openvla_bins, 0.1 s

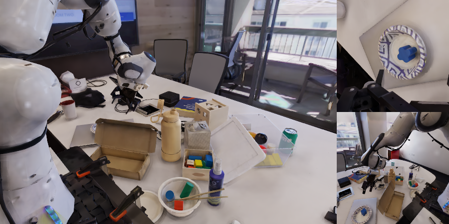R -260 -20 1084, -52 66 54, 80 60 5, 88. Camera 638, -2 -89 -45

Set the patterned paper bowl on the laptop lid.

128 128 128 128 128 127 255
